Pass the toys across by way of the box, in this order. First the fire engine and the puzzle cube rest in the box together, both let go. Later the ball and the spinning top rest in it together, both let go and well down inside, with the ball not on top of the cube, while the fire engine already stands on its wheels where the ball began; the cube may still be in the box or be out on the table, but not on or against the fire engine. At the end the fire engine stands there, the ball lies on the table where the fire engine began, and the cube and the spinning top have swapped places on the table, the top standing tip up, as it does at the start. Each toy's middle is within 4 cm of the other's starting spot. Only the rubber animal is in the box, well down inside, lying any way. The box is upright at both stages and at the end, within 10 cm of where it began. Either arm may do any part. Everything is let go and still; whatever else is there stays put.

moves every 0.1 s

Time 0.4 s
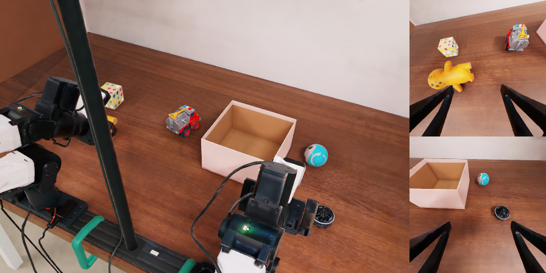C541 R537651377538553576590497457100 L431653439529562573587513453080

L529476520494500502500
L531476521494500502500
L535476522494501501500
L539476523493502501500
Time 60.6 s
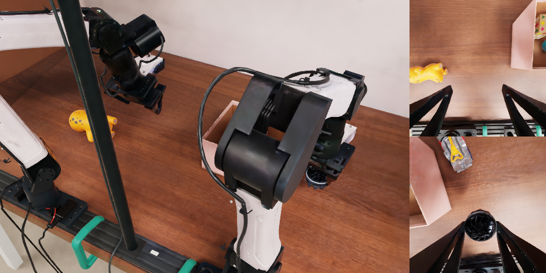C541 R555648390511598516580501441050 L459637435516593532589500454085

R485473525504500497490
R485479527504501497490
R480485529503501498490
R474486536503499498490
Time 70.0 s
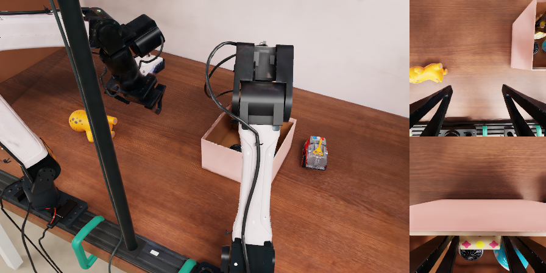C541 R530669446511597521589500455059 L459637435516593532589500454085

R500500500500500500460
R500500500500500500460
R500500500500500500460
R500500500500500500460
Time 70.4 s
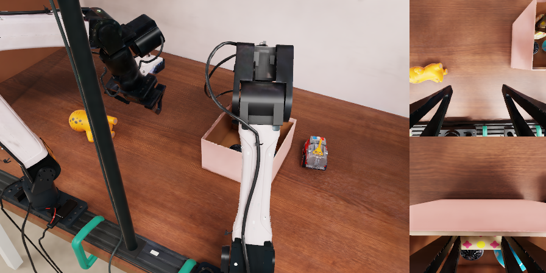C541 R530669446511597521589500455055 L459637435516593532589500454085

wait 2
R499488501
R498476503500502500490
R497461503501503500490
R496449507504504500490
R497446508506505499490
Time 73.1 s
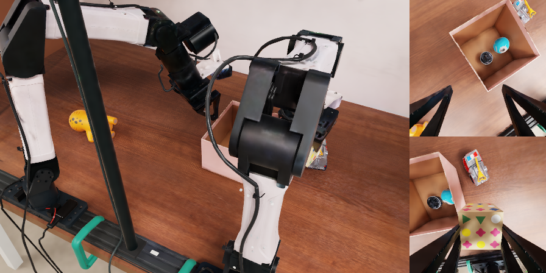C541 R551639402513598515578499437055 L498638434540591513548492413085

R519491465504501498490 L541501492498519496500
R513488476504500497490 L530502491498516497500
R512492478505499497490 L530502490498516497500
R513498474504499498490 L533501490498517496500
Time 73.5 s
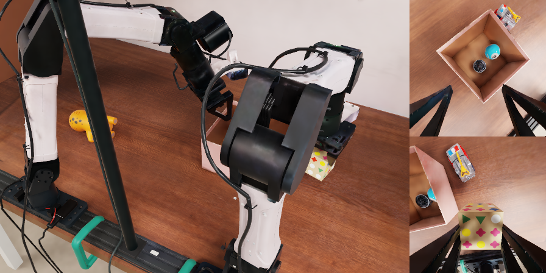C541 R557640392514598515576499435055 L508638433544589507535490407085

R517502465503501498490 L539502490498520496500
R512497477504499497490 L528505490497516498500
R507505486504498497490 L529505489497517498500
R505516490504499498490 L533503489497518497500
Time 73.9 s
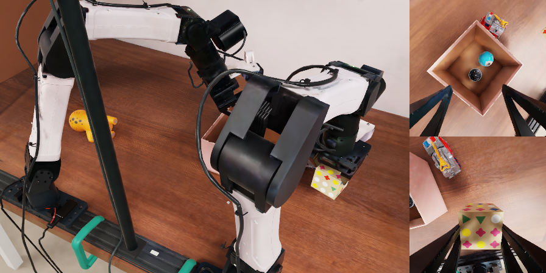C541 R562645384515598516574499433055 L517638433547588500522489403085

R504525487503501499490 L538503489498520496500
R502529490502501499490 L538508487497521496500
R500527496503501498490 L536510487497521496500
R498524499503501499490 L533509488497519496500
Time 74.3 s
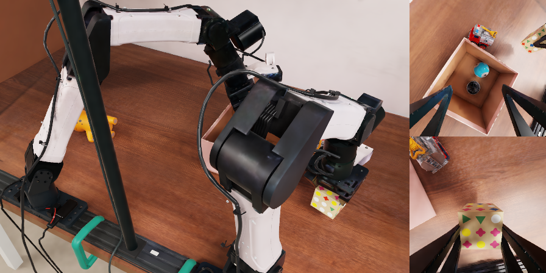C541 R563657381516597516573500432055 L528639432549587492505488401085

R498519499 L526508488497516497500
R499516501 L521511488497515497500
R500514502 L518514489497514497500
R500512502 L515517489497513498500
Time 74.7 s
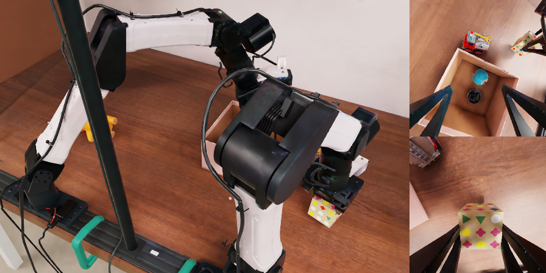C541 R563663381516597517573500432055 L534641432550586486494488401085

R500509501 L513517489497512499500
R500507502 L511514490497511499500
R500506502 L511512490497510498500
R501505502 L510512491497509498500
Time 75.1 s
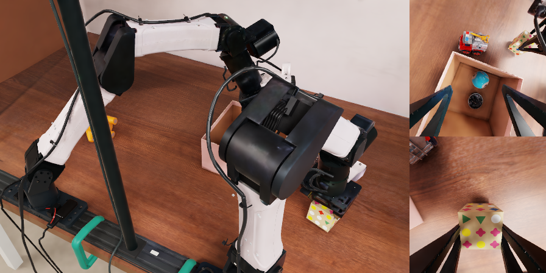C541 R563667381516597517573500432055 L536644431549585482486487402085

R501505502 L510512491497509498500
R501504502 L509512491497508498500
L507511491497506499500
L506508492497505499500
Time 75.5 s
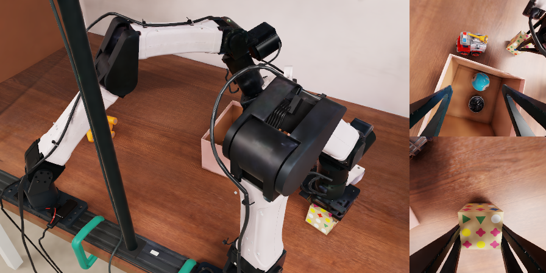C541 R563669381516597516573500432055 L537646431549585480482487402085

R501497502 L505507492497504499500
R501497502 L505507492497504499500
R501497502 L505507492497504500500
R501497501 L504507492497504500500
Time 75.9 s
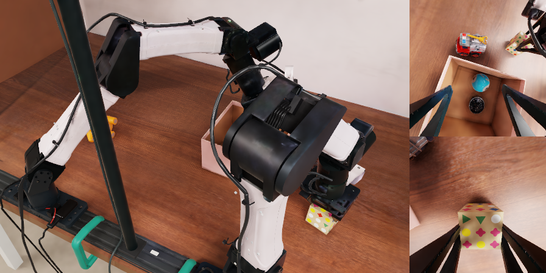C541 R563669381515597517573500432055 L538646430549584479481487403085

R501497501 L503506493497503500500
R501497501 L502504495
R500497501 L501501497
R501497501
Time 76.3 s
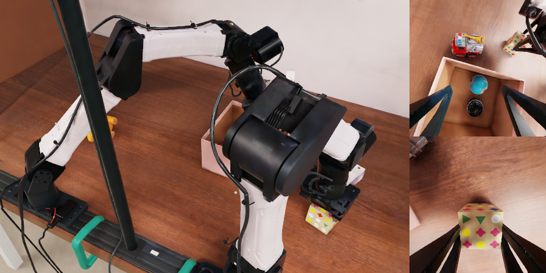C541 R563669381515597517573501431055 L539647429549584476479485404085

R501497501
R501497501
R500498501
hold
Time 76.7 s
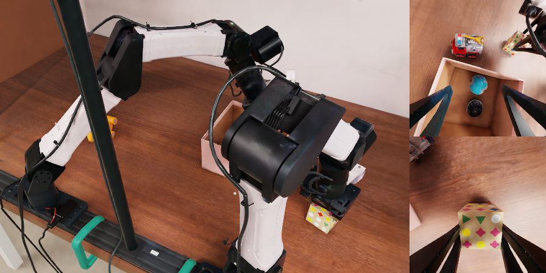C541 R563669381516597518573501431055 L539647429549584476478484404085

hold
hold
hold
R500500500499500500531 L498500499502502501500
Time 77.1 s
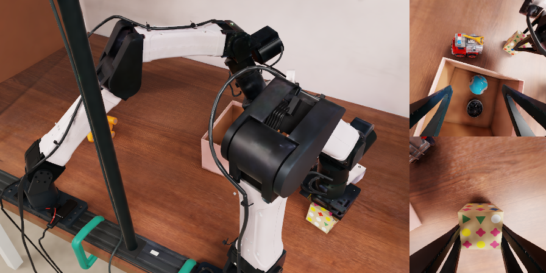C541 R563669381516597518572501431057 L539647429549584475478484404085

R500500500499500500531 L496498497504504501500
R502489501500500499524 L495508495506508501500
R504478502501500498500 L494517495508510502500
R504464499503500496500 L491528496509511503500
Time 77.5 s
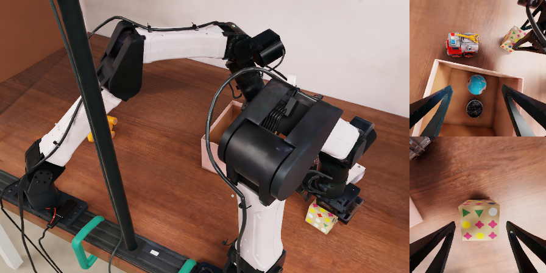C541 R562666380515597517572501431085 L538649426546585475471488405085

R505454499505500494500 L490535497510511504500
R503459497504500495500 L490532498509509504500
R502461494504499495500 L491530499508509504500
R499463490503499496500 L492531500507508504500
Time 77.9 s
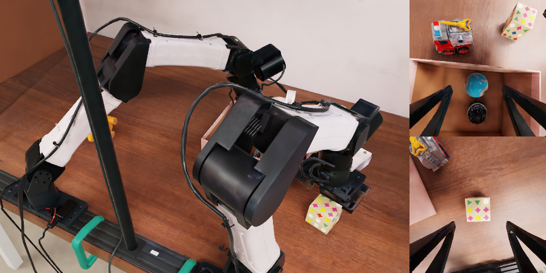C541 R561654378519596520571501430085 L537657425543587476461494408085

R498463490503498496500 L492533501507508504500
R501471496503498496500 L491530501505505504500
R501477496503498497500 L492527501504504504500
R498481494502498498500 L493523502503502504500
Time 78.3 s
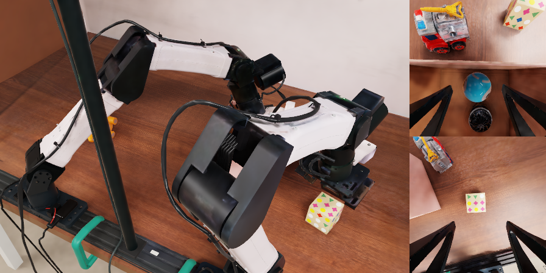C541 R560646374522595523571501429085 L537663425541589477456497410085

R498480494502498498500 L494522501503502504500
R499480497502497497500 L494522501502501504500
R500483498501497498500 L494520501502501503500
R500485498501498498500 L494518501502500503500
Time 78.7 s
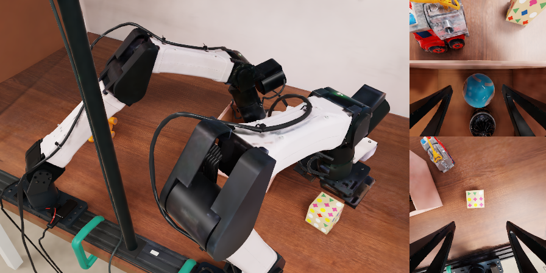C541 R559641372523594524571500430085 L537666425540589478454498411085

R501486498 L493517501502500503500
R500487498 L493517501501500504500
R500487498 L492518500501500504500
R501488499 L493517501501500504500
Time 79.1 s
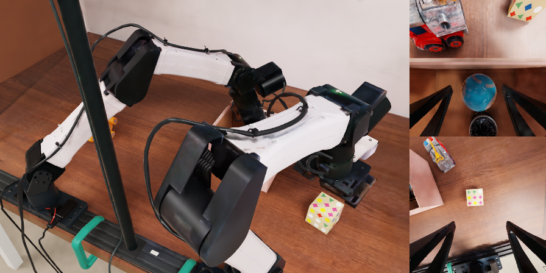C541 R558639371524594525571500429085 L537668425539589478454498411085

R502490500501498499500 L493513501501500503500
R502492502 L494511501501500503500
R502493502 L494510501
R502494502 L494510501
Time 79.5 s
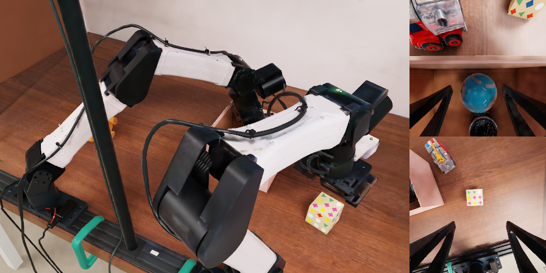C541 R558638370524594525571501429085 L537669425539589478453498412085

R502494502 L494509501
R501496501 L494509501
L496506501
L498503501
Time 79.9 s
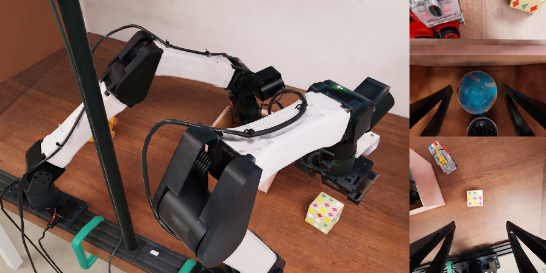C541 R558636371525593526572500431085 L535671425537590478453498412085

hold
hold
hold
hold
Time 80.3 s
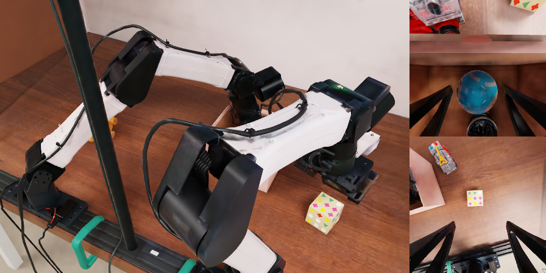C541 R558637371525593526572500431085 L535671425537591479453498412085

hold
hold
L500500500500500500460
L500500500500500500460
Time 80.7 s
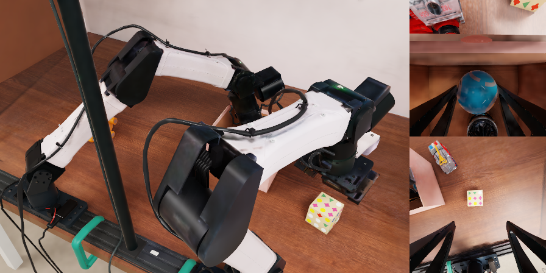C541 R558637371524593526572500431085 L535671425537591479453498412057

L500500500500500500460
L500500500500500500460
L500500500500500500460
L500500500500500500460
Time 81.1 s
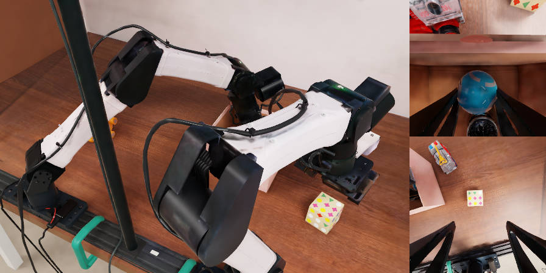C541 R558637371524593526572500431085 L535671425537591479453498412049

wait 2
L503488501500497500490
L506476502500495501490
L504455504501490501490
L507438506502487500490
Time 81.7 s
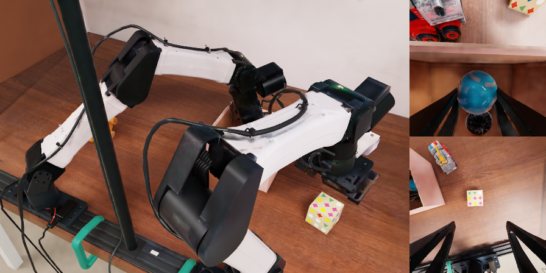C541 R558637371524593526572500431085 L534667425532592479457494410049

L497429512502484499490
L492421519503482497490
L480431523503483497490
L477433528504484494490
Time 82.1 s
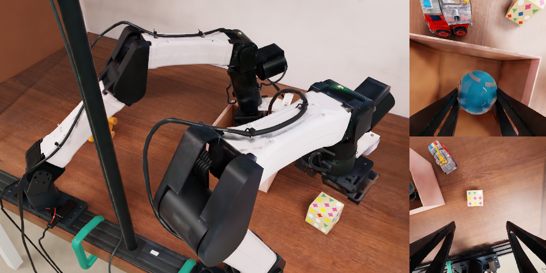C541 R558637371524593526572500431085 L529654427529594483469493405049

L471437532505485494490
L475454524503488496490
L472468521502489498490
L467477521501489500490
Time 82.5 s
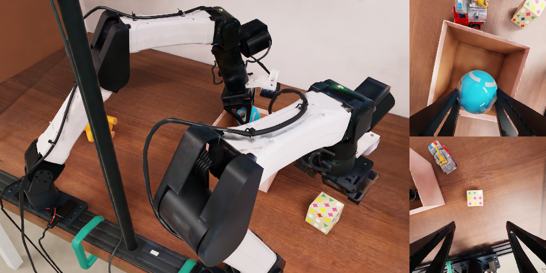C541 R558637371524593526572500431085 L521646434531594488479494402049

L462475526502488499490
L473471524503490497490
L473469524504490496490
L469473523503489497490
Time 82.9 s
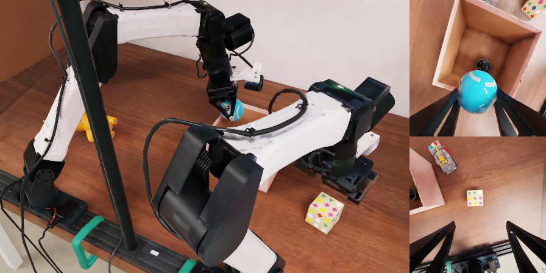C541 R558637371524593526572500431085 L512644440529595490488494401049

L462475527503488498490
L472475523504490497490
L472476523504490497490
L469478522504490498490
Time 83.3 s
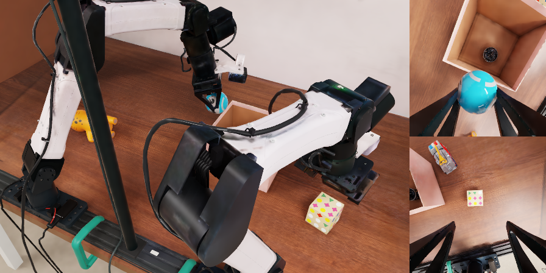C541 R558637371524593526572500431085 L502643446528596493497494400049

L462479526503488498490
L471478523504490497490
L471482522504491498490
L470487521504491498490
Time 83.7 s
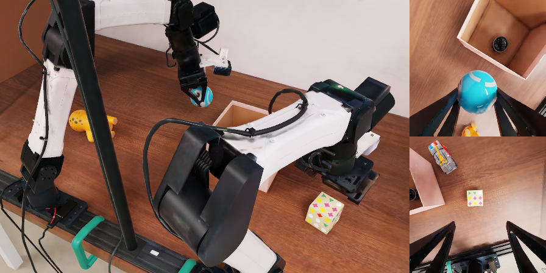C541 R558637371524593526572500431085 L492644453526596496506494400049

L463492524504489499490
L471488520505492498490
L479497514505492499490
L485508510505492499490
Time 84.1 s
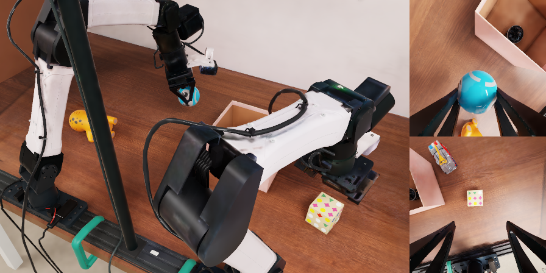C541 R558637371524593526572500431085 L485648458526597499515496401049

L483518509504490500490
L485523508503488501490
L489521507503488500490
L493518505503489500490
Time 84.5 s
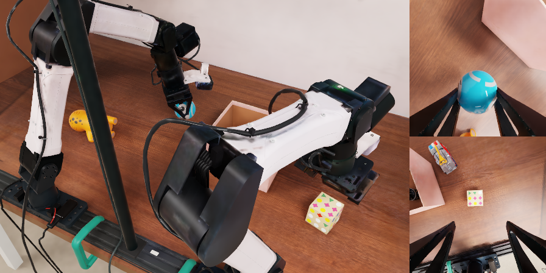C541 R558637371524593526572500431085 L482660459524597503522498402049

L494514504502490500490
L496512504501492500490
L498511504501494500490
L498511504500496500490
